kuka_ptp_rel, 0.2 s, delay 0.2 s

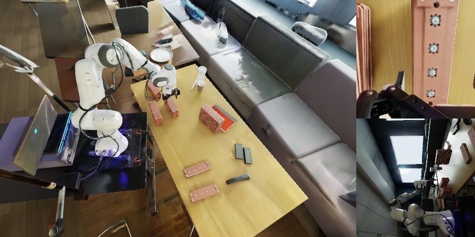R joints 82 34 -38 -125 37 147 84, 411 364 132, 1 0 -100, 93 36 1, 89. Camera 379 -481 1173, 6 53 -84, 100 -10 1

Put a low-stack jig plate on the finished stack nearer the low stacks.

PTP_REL {A1 -0.12, A2 0.29, A3 0.17, A4 0.11, A5 0.21, A6 0.16, A7 -0.15}
GRIP(88.7)
